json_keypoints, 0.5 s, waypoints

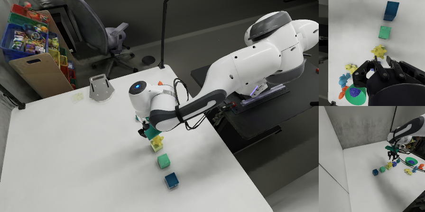R 651 61 150, -12 11 -99, 98 18 -10, 41. Camera 774 399 894, -24 -54 -81, -91 41 0
{"arm": {"points": [664.7, 47.6, 268.8, 621.0, 55.9, 153.3, 680.4, 66.7, 147.5]}}

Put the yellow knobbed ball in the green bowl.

{"arm": {"points": [662.4, 51.9, 230.8, 618.8, 60.1, 115.3, 677.9, 70.8, 109.5]}}
